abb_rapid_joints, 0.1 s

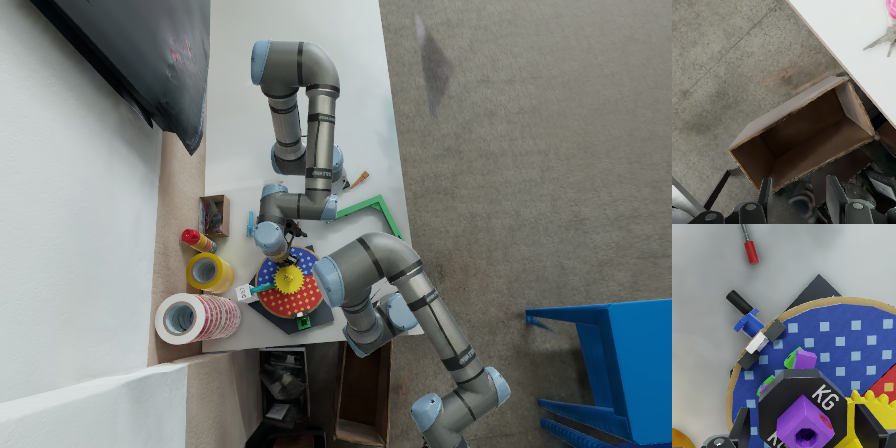R joints -28 -77 -122 -70 89 206, 296 -34 188, 1 1 -100, -59 81 0, 74. L joints 6 -66 -117 -87 90 -24, 99 637 271, 1 0 -100, 87 49 1, 41. Camera 219 244 1429, -11 -24 -96, -91 42 0
T_ROB_R: MoveAbsJ [-27.7,-77.3,-122.2,-69.9,89.3,206.0], vmax, fine, tool0;
T_ROB_R: g_MoveTo 74.1;
T_ROB_L: MoveAbsJ [5.8,-66.1,-117.2,-86.7,89.9,-23.9], vmax, fine, tool0;
T_ROB_L: g_MoveTo 41.0;

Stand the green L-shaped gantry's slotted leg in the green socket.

T_ROB_R: MoveAbsJ [-27.5,-75.5,-118.5,-75.2,89.3,206.1], vmax, fine, tool0;
T_ROB_R: g_MoveTo 74.3;
